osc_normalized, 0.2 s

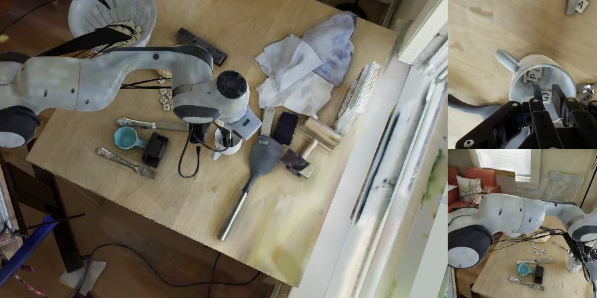R 756 -217 114, -1 1 -100, 33 94 1, 19. Camera 572 -611 1395, 12 26 -96, 92 -39 1

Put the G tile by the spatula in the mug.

[0.003, -0.002, -0.105, 0.000, 0.000, 0.000, 1.00]
